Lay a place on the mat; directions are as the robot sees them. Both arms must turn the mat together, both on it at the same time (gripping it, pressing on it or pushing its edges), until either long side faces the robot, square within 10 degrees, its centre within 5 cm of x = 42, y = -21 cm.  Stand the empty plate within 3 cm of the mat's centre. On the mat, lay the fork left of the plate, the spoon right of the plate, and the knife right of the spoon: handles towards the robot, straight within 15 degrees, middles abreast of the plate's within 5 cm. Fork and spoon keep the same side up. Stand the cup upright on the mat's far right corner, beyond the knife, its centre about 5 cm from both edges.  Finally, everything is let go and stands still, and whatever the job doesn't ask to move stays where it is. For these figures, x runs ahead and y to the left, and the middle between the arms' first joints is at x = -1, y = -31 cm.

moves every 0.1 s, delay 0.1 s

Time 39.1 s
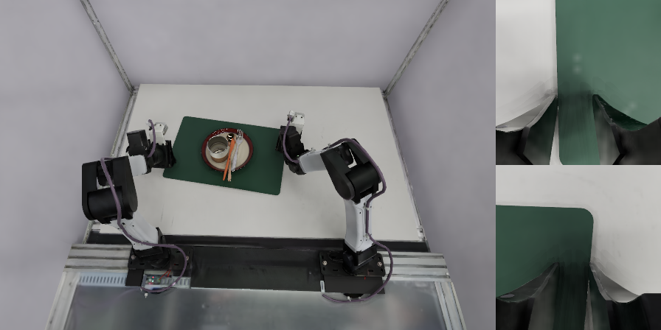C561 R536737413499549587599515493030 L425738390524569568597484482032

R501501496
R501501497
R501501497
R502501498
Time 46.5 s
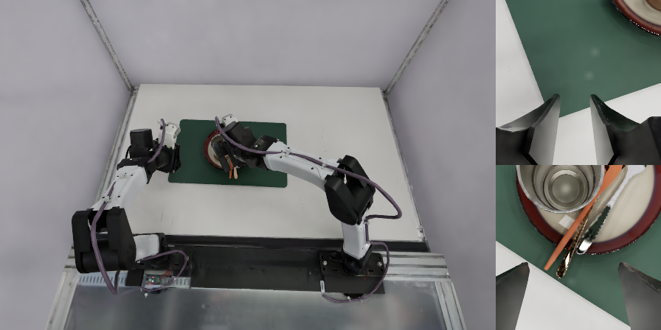C561 R487713378466575557585499553086 L437719376531570565592494462027

R472460519512498509500 L499480506507501503500
R472460519512498509500 L499480506507501503500
R475461520512498509500 L497480507507500503500
R477462521512499509500 L496480507507500503500
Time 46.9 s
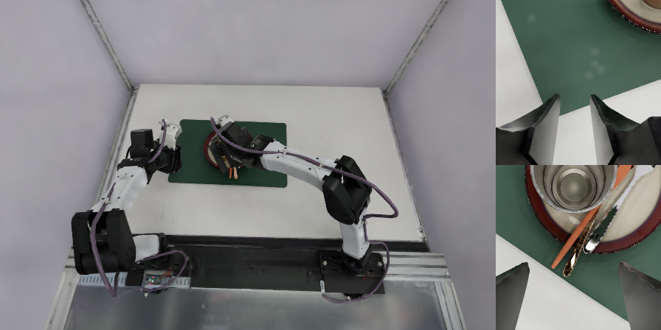C561 R485712377466576555584498554086 L437719375532570564592494461027

R479462522513499510500 L496481508507500503500
R480463523513500510500 L496481508507500503500
R479462523513500511500 L496481508508499503500
R479462523513500511500 L497483508507499502500
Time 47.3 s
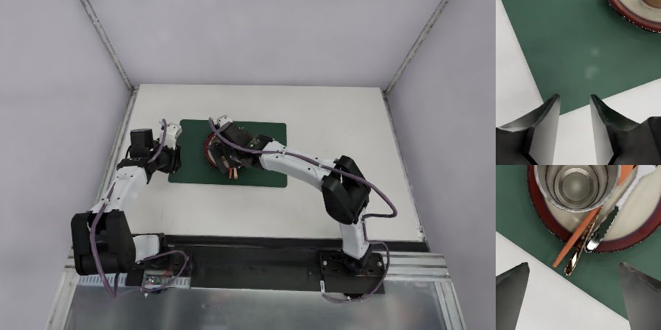C561 R485712377466576555584497555086 L437717376531569565592496460027

R480464523512500510500 L497489506505499502500
R482469520511500510500 L497496505502499502500
R487479515508500508500 L497500503
R492490510505501505500 L498501502
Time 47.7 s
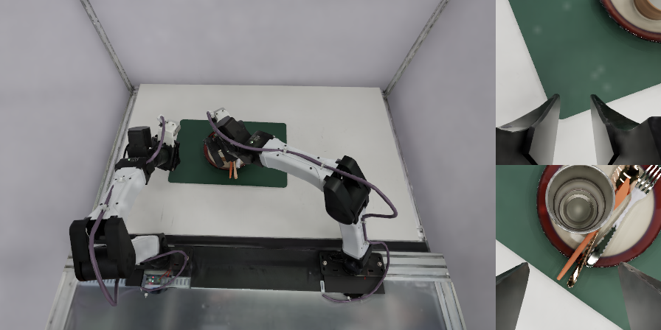C561 R480704381461569561583498555086 L437713377530566568592499460027

R496495506503501503500 L499502502
R498497503 L499502501
L500502501
L500502500
